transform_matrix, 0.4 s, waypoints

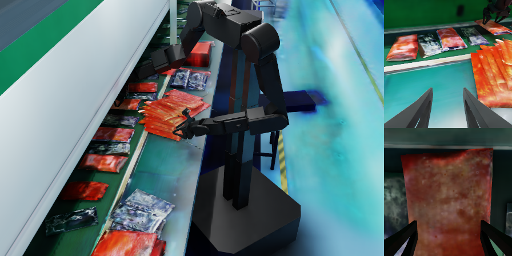R 430 -594 50, 22 -18 -96, -64 -77 -1, 78. L 355 -65 134, 55 -75 -36, -81 -59 0, 41. Base. Camera 1147 1298 1225, -45 -69 -56, -84 54 0
right matrix: 0.738 -0.637 0.221 0.430 -0.613 -0.771 -0.175 -0.594 0.282 -0.006 -0.959 0.050; gripper: 0.078
left matrix: 0.213 -0.809 0.548 0.355 -0.294 -0.588 -0.753 -0.065 0.932 -0.001 -0.364 0.134; gripper: 0.041
base: 0.000 0.000 0.000

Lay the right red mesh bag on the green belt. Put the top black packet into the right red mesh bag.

right matrix: 0.726 -0.646 0.235 0.434 -0.616 -0.763 -0.196 -0.607 0.306 -0.002 -0.952 0.052; gripper: 0.036
